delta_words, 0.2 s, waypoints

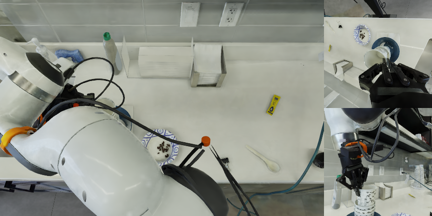R -246 657 320, 35 94 2, -93 35 -12, 8. Camera 852, -1 89 45, 100 1 0

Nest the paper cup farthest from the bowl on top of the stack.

R left 5 down 20 away 1 tipaway 1 cw 2 tipleft 1 open 1
